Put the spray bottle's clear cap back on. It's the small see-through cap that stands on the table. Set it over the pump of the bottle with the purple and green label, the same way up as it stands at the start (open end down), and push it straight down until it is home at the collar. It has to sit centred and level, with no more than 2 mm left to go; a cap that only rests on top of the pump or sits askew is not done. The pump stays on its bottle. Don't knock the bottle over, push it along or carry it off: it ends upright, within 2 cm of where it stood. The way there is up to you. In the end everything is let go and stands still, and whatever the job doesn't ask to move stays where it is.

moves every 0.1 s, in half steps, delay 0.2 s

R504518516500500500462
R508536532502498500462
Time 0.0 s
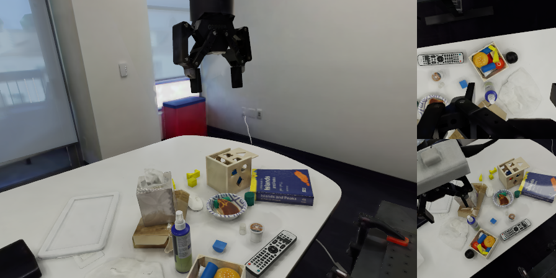C521 R500521356506599485423496437087e605436318

R515556552502496502466
R519570568504494502475
R521576576506494502485
R517560562506494502494
R517558558506494502500
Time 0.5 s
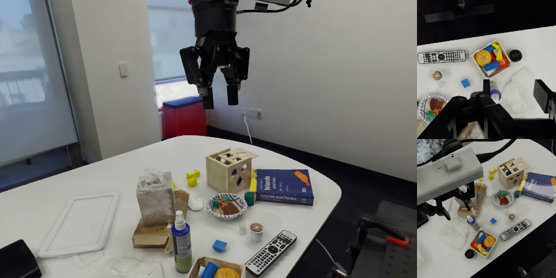C521 R502530363506599486423495436049e603436320

R517560560506494502500
R519566566506492502500
R517556558506494502500
R517560560506494502500
R517564560506494502500
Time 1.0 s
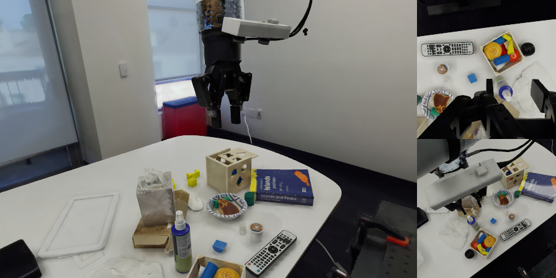C521 R505541373505599487424495435049e600436323

R519570566506492502500
R517558556506492500500
R517560558506492500500
R515564558506494500500
R517572564506494502500
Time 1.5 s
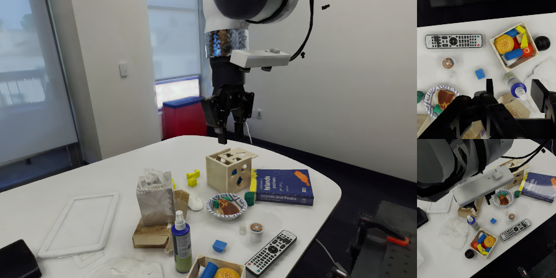C521 R508553382504599489426496433049e596437328

R515560554504494502500
R517564556504492500500
R515566558506492500500
R515574562506492502500
R513562552506494502500
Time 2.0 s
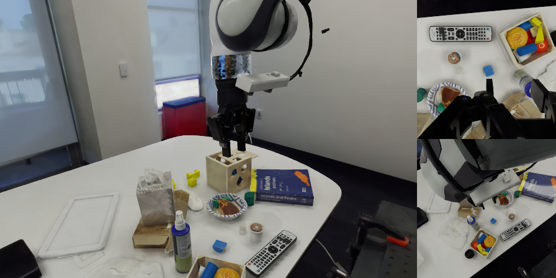C521 R510565390504600491427496432049e591439334

R515566552506494500500
R515570554506492500500
R515576558506492502500
R513564550504492502500
R515568552504492500500
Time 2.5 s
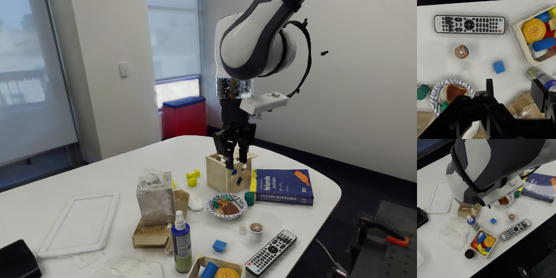C521 R513577398503600493428497430049e585442341

R513572552506492500500
R511578558506492502500
R507564550506494502500
R505570552504494500500
R505574554506492500500
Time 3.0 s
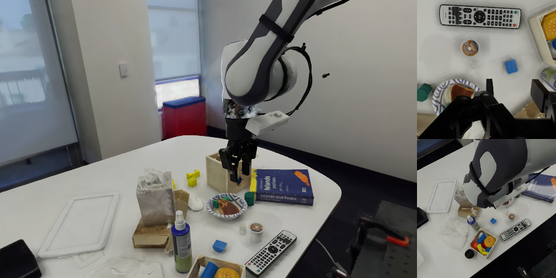C521 R516591405502600495430498429049e580447349

R503582558506492502500
R503570550504492502500
R503576548504492502500
R501580548506492502500
R501588550506492502500
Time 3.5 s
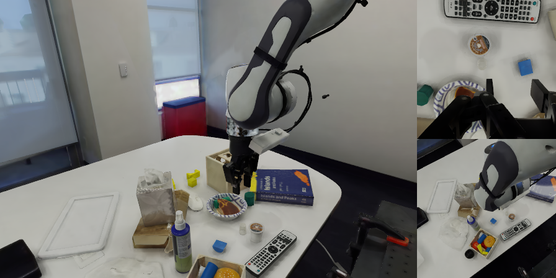C521 R518604411501600497432498427049e574454357

R501574542506494500500
R499578540504494500500
R497576538504494500500
R497572536504494502500
R499568534504494502500
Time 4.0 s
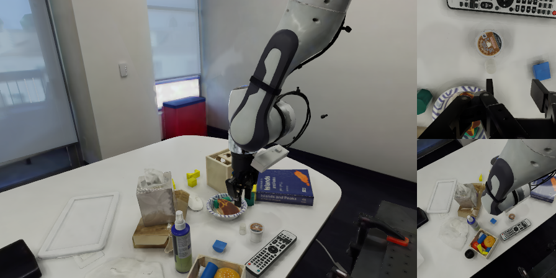C521 R519618415501600498433499426049e569462365

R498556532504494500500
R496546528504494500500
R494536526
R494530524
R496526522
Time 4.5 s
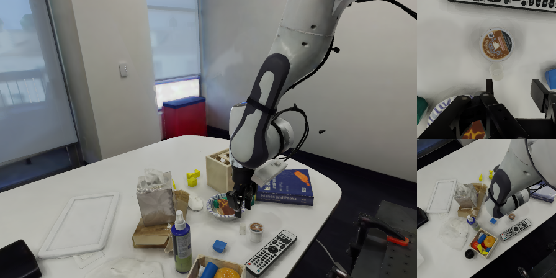C521 R519628417501600499433499425049e565470370

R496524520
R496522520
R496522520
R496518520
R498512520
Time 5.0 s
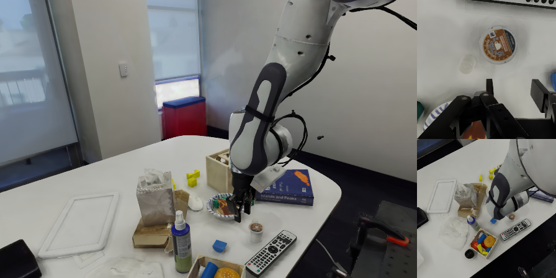C521 R519632417500600499433499425049e564473371

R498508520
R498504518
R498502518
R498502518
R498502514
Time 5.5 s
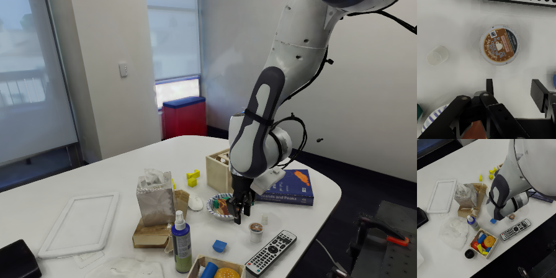C521 R519633418500600499434500425049e563475372

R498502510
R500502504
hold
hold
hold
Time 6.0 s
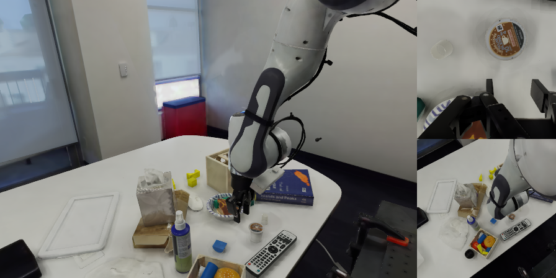C521 R519634420500600500435500424049e564475373

hold
R518498510
R538496519
R562498533
R581498541
R566498527
R568504523
R562506519
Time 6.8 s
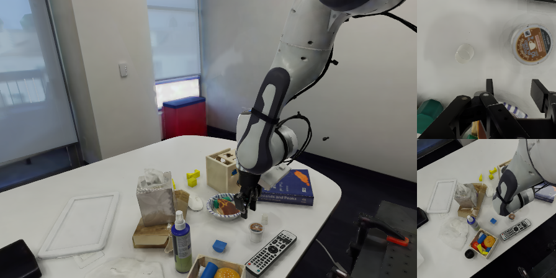C521 R529634427501600501435501424049e567476376

R550508511
R542518507
R532526504
R524532500
R514524498
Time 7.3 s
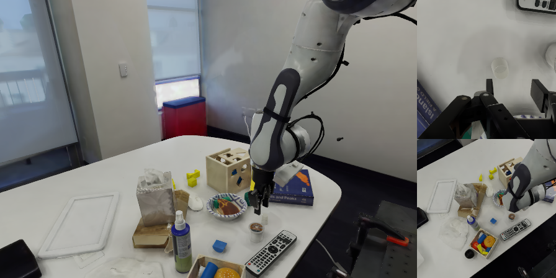C521 R539636432501600501435501424049e572477380

R506524498
R500522500
R496522500
R496522500
R496518502
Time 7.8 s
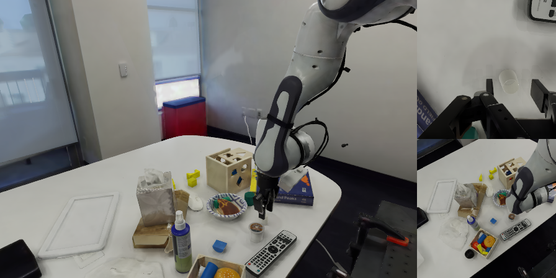C521 R541641431501600500435501424049e573480383

R496518502
R496518502
R496518502
R498514500
R498508500
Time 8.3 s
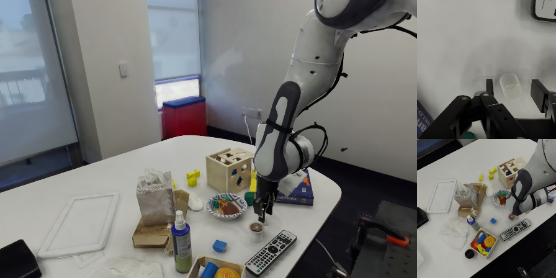C521 R541644432501600500435501424049e572482384

R498504500
hold
hold
hold
R498500500500502502460
R498500500500502502460
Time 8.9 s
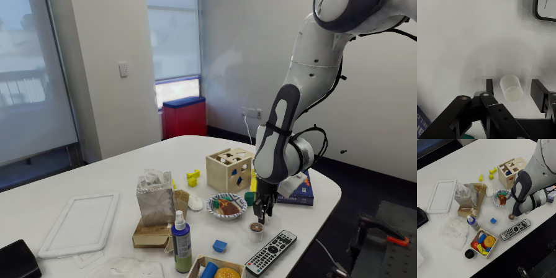C521 R541645432501600500435501424049e572484384

R498500498498502500460
R498500498498500500463
R496500498498500500473
R498500498498500500477
R500500498498500500477
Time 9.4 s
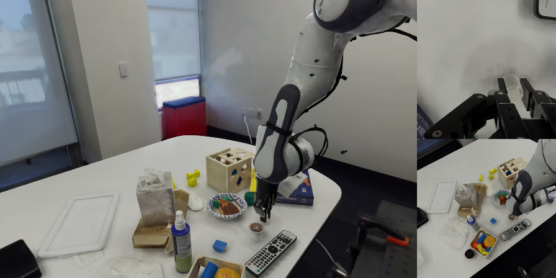C521 R541645432500600500435500424023e572484384

R502500498500500500477
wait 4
R500480498
R500460498
R494420494
R490382488
R480350474
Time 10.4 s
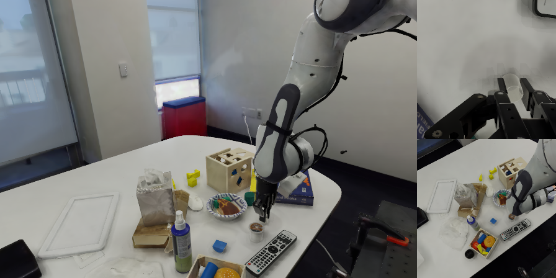C521 R540644433499600501435500424023e573481383

R473332460
R461332443
R451340431
R437356417498506496490
R427370411498506496490
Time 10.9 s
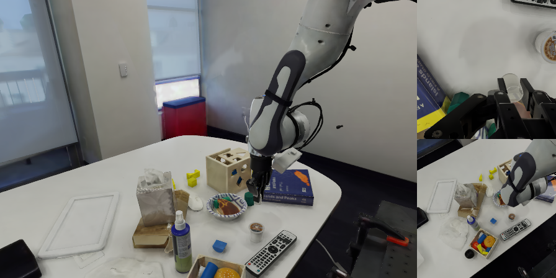C521 R532620431499600501437500422023e576466374

R427396413498508498490
R433416419498508498490
R439434425498508498490
R463456447498508498490
R459462447498508500490
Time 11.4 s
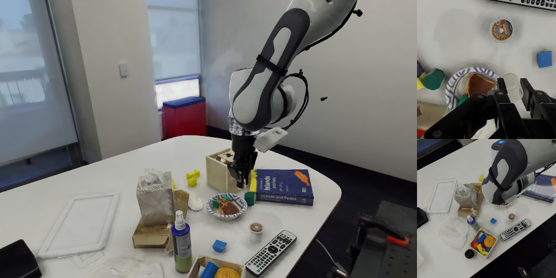C521 R517602419500600501437500422023e576455361

R453464447498508500490
R439462439498508500490
R451466449498508498490
R443466449500508498490
R437470447500508498490
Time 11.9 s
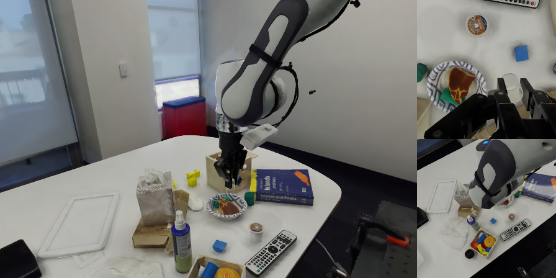C521 R508598411500600500437500422023e574453356

R429470443500508498490
R445476455500508498490
R443480455500506498490
R439486453500506498490
R427488447500506498490
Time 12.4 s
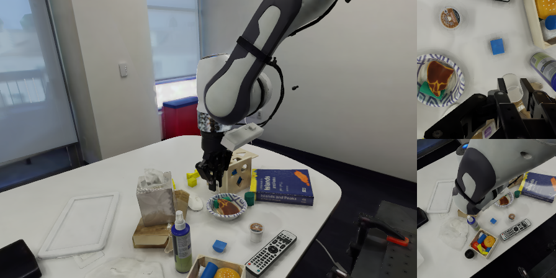C521 R496594402499600500437500423023e571453352

R441492459500506498490
R439500459500506498490
R443504463500506498490
R443506465500506496490
R445506465500506496490
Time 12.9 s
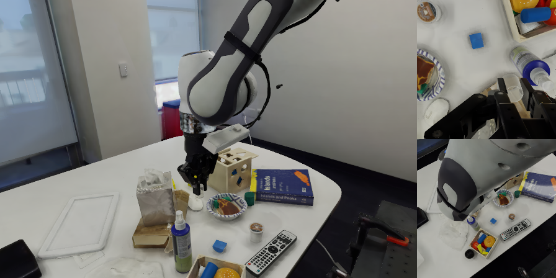C521 R486593394499600500437499423023e567454350

R452504471500506496490
R460504475502506496490
R468504480502506498490
R472502484502506498490
R476502484502506498490
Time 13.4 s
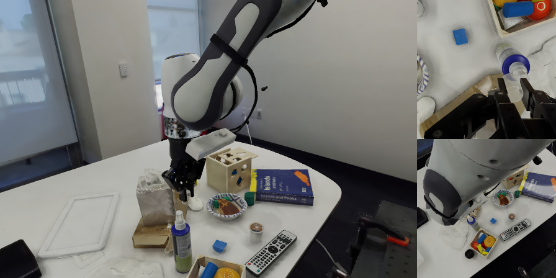C521 R478593389499600500436499423023e564456349

R476502486502506496490
R478502484500504496490
R478502484
R482502486
R488500490502506498490
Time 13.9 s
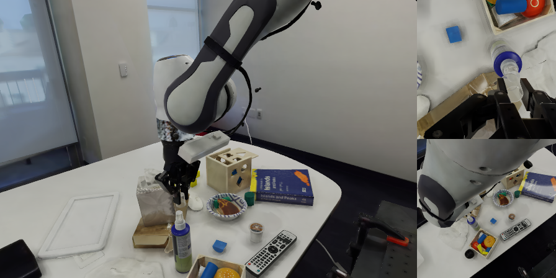C521 R475594387499600499436499423023e562457349

R492500492502506498490
R494498492502506498490
R494498494502506498490
R494498494
R494498494
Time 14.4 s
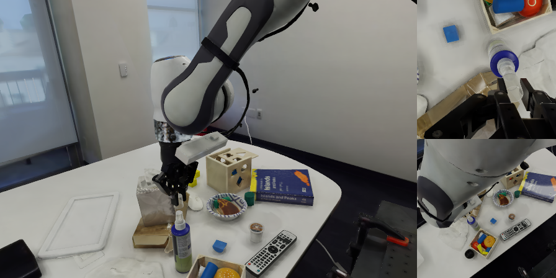C521 R474594387499600499436499423023e561458349

R496500496
hold
R502502504
R502500506
R502500504
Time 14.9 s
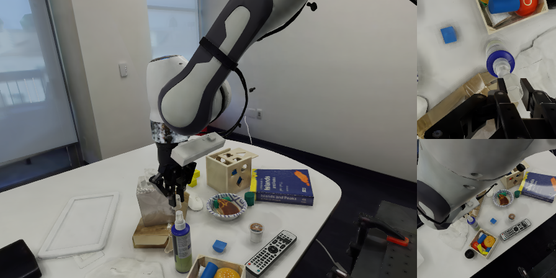C521 R473594386500600500434500425023e560458348

hold
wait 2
R502508498
R506516496
R506520498
R504520498
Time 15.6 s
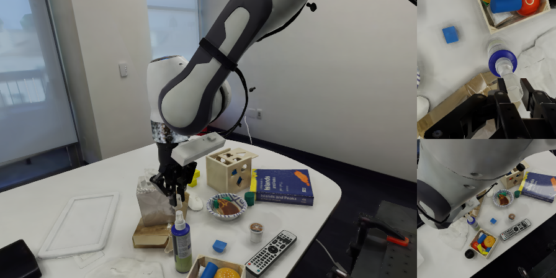C521 R473595386500600500434500425023e560459348

R502522500
R498522500
R496524502
R494526502
R492528504
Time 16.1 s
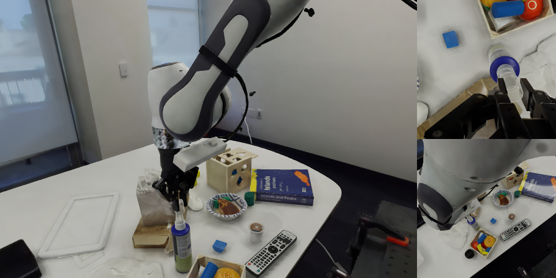C521 R475598386502600499434501425023e559460349

R492528504
R492528504
R490526504
R490520504
R492520502
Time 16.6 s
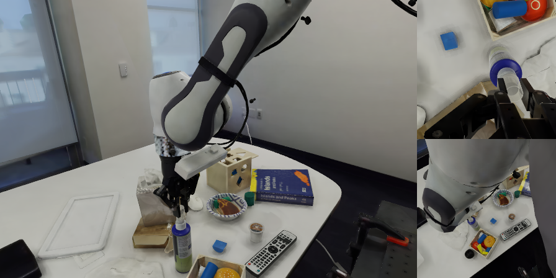C521 R475603386502600499435501424023e557462350

R492520502
R494520502
R496518500
R496516500
R498514500
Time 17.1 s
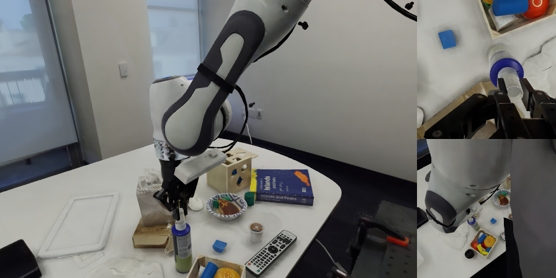C521 R474605386501600500435501424023e556463351

R498512500
R498510500
R498510500
R500510498
R500510498
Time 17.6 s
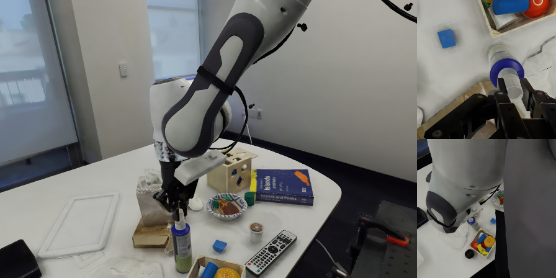C521 R474605386501600500435500424023e556464351

R502510498
R502510498
R502508498
R502508498
R502508498
R504508498
R504506498500500500527
R504504498500500500527
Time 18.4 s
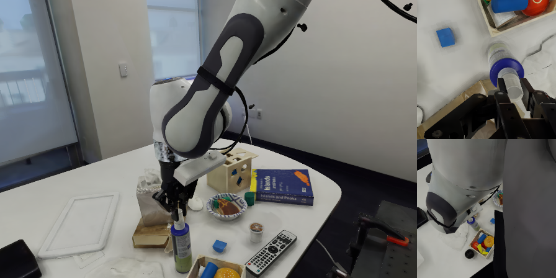C521 R474605386500600500434500425023e556464351

R504504498500500500527
R502498500500500500519
R500474502500500500509
R498454502
R498426502
